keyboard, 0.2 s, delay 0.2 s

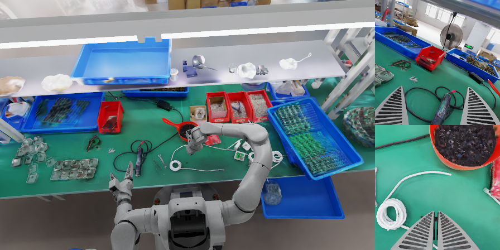R 4 1322 630, -13 98 14, 90 6 43, 5. L -405 1175 462, -30 36 89, 86 -30 41, 119. Camera 1407, -1 84 55, 100 2 0

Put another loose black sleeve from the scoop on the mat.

R> d1 f16 s10 l2 x4
